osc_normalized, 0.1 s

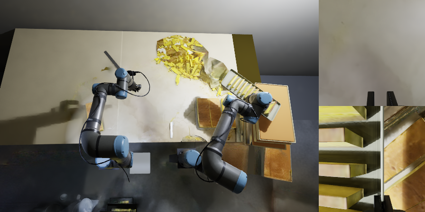R 388 -702 355, 22 -18 -96, -73 62 -28, 5. L 530 99 204, 1 -28 -96, -1 -96 28, 17. Camera -4 1 1566, 28 -6 -96, -2 -100 6

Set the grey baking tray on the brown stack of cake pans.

[-0.009, -0.034, -0.003, 0.000, -0.007, -0.044, 0.99, 0.000, 0.000, 0.000, 0.000, 0.000, 0.000, 0.62]
